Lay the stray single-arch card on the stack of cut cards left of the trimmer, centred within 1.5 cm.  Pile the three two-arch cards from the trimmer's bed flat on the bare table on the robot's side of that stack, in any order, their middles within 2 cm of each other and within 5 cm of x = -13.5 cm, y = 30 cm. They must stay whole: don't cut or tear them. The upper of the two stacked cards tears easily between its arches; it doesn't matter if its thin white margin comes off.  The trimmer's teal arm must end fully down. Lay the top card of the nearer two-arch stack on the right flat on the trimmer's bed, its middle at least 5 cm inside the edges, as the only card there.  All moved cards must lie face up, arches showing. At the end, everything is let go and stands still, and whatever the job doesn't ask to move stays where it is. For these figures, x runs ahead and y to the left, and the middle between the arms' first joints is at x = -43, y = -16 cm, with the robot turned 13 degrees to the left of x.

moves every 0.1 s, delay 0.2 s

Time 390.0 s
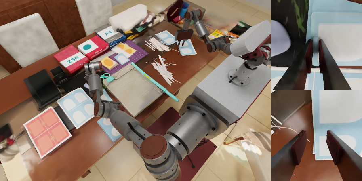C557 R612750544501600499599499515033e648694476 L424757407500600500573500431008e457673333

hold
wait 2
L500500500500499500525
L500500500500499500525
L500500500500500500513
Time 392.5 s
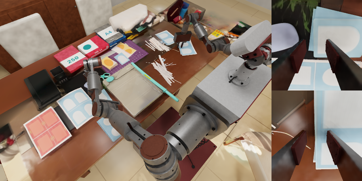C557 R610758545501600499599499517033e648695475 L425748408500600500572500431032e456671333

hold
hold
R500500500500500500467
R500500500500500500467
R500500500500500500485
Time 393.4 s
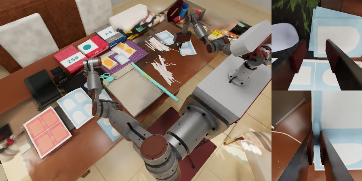C557 R610758545501600499599499517009e648694476 L425748408500600500572500431032e456671333

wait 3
R500489502500499500493e500497502
R503459506501497500493e498487510
R508426509501494500493e497475518
R513408507500494499493e497466523
R515404503500495500493e498463524
R515417498500496501493e499468519
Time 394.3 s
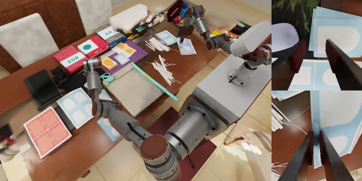C557 R612732547501600499597499525009e647687480 L425748408500600500572500431032e456671333

R511448496e500480511
R504480498e501492504
R501496500
hold
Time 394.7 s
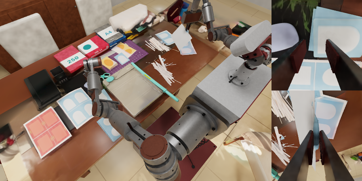C557 R616707546500600500596500528009e646677487 L425748408500600500572500431032e456671333

hold
hold
hold
hold
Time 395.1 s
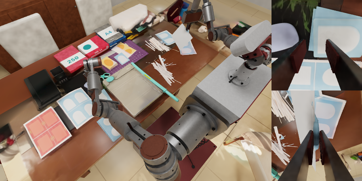C557 R617707546500600500596500528009e644678486 L425748408500600500572500431032e456671333

R490502495500498500493e495503497
R464508480500496500493e481509490
R432515459500493500493e463516479
R404521434499489500493e448522467
R391521411499487501493e440523456
R386518388498485503493e437524444
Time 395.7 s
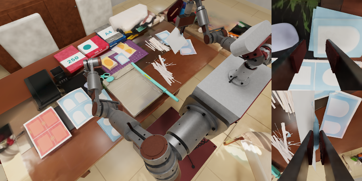C557 R592713530501600499593499536009e632683477 L425748408500600500572500431032e456671333

R392514370497483504493e439522435
R406506360497484505493e445518430
R424498362497485505493e454513430
R446493380497487505493e465507439
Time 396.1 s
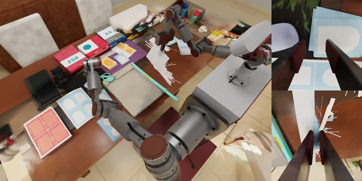C557 R547718478496600496583506555009e609691453 L425748408500600500572500431032e456671333

R464491402497490505493e475504450
R481493440498494503493e487502469
R493497478e495500488
R499499496
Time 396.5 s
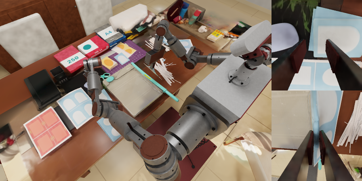C557 R531715436490599491573513567009e598694433 L425748408500600500572500431032e456671333

hold
hold
hold
R496502497500499501493e500500500
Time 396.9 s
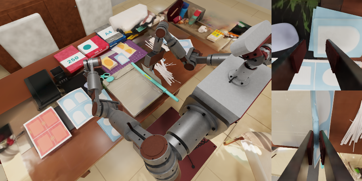C557 R530715435490599491573514567009e596694431 L425748408500600500572500431032e456671333

R484508488500497501493e498498499
R469515477500495502493e495496497
R460521467499494504493e493494496
R456528460498495504493e492494496
R455535455497496503493e491492496
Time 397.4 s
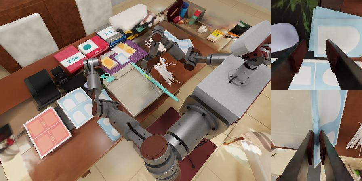C557 R520722426488599489569516571009e595693430 L425748408500600500572500431032e456671333

R459538456496499503493e490491496
R465538464496502503493e492492496
R470537471496504502493e492492496
R476531481497505501493e492492497
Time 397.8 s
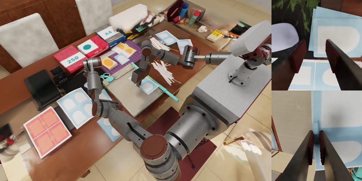C557 R503738409484597484567523571009e592690428 L425748408500600500572500431032e456671333

R482523489498505501493e494493498
R490513495499503501493e497497500
R496505498e499499500
hold
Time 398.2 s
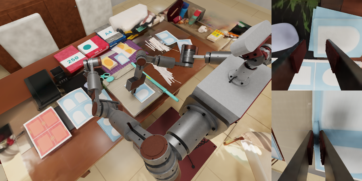C557 R495749403481596482571526565009e590688427 L425748408500600500572500431032e456671333

hold
hold
hold
R500500500500500500526
R500500500500500500526
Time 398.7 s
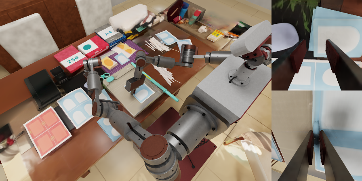C557 R495749403481596482571526565009e589687427 L425748408500600500572500431032e456671333

R500499500500500500513
hold
hold
hold
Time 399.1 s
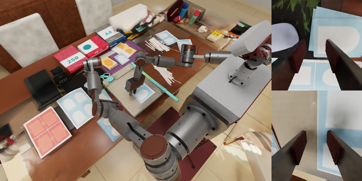C557 R494748402480596481571527565034e589687427 L425748408500600500572500431032e456671333

R500494500
R500488500
R499486500
R500486500
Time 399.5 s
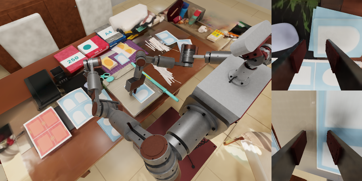C557 R495747402481596481571527565034e589686428 L425748408500600500572500431032e456671333

R500485500
R499487500
R499493501e500501496
Re501504495
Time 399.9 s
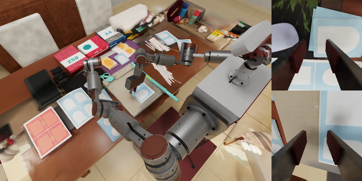C557 R494741403481596482571526565034e588685428 L425748408500600500572500431032e456671333

hold
hold
hold
hold
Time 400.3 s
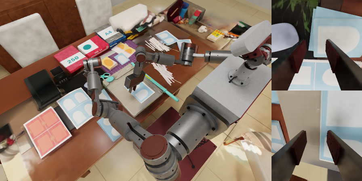C557 R494739403480596482571527565034e588684428 L425748408500600500572500431032e456671333

hold
hold
hold
hold
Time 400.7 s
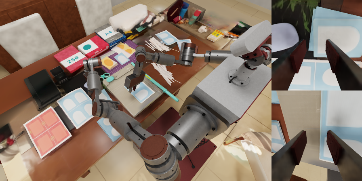C557 R494739403480596482571527565034e588684428 L425748408500600500572500431032e456671333

hold
hold
hold
hold
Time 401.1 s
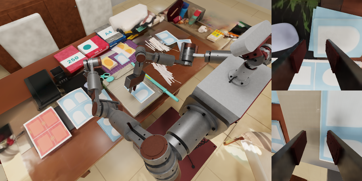C557 R494739403480596482571527565034e588684428 L425748408500600500572500431032e456671333

hold
hold
hold
hold
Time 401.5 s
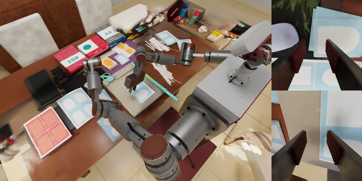C557 R494739403480596482571527565034e588684428 L425748408500600500572500431032e456671333

done
